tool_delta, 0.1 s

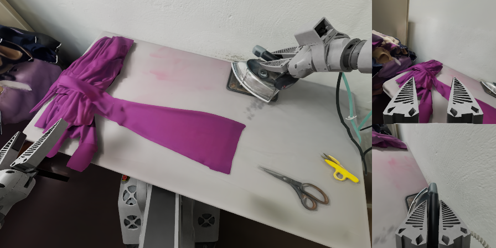R 303 419 430, -28 71 65, 68 -33 65, 37. L -342 356 133, -3 35 94, 95 -29 14, 119. Base. Camera 552, 2 92 39, 100 -2 0

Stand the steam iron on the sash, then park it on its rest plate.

R495506509500501500463 L500500500500500500500 B500500500
